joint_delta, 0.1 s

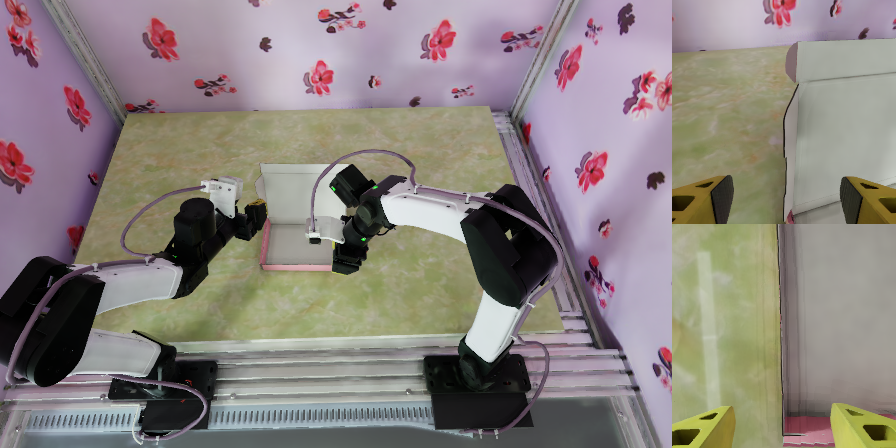R joints 39 98 63 -39 -19 -45, 241 -37 65, -2 42 -91, 100 -4 -4, 47. L joints -25 76 21 38 -2 -6, 347 153 138, 88 -36 -31, -35 -93 10, 56. Camera -181 -34 848, 54 0 -84, -2 -100 -1

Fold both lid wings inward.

R502501499504503504499 L499501500500498500501
